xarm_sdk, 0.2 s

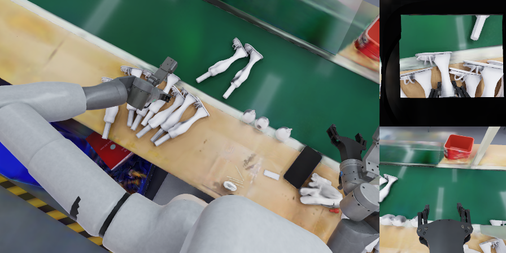R 470 -230 204, 81 10 -58, 13 -99 1, 72. L 351 359 17, 38 -2 -93, -5 -100 0, 30. Camera 117 114 962, 18 10 -98, 49 -87 0
right.set_servo_cartesian([469.7, -229.7, 203.6, 179.4, -54.4, 8.1])
right.set_gripper_position(850)
left.set_servo_cartesian([351.0, 359.3, 16.9, 179.7, -22.1, -2.5])
left.set_gripper_position(349)

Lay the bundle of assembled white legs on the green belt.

left.set_servo_cartesian([350.5, 359.2, 24.7, 179.7, -22.1, -2.5])
left.set_gripper_position(0)
